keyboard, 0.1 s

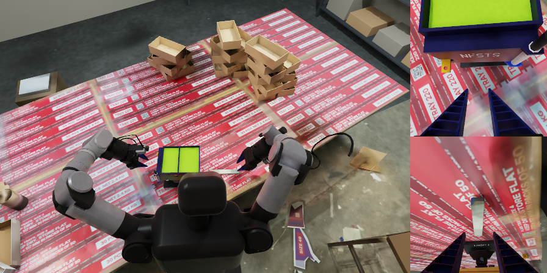R 148 1149 564, -48 87 -5, 3 -4 -100, 46. L -322 1068 552, 56 82 7, 1 7 -100, 33. Camera 1220, -2 83 55, 100 3 0

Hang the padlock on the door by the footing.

L> a7 f9 s13 e1
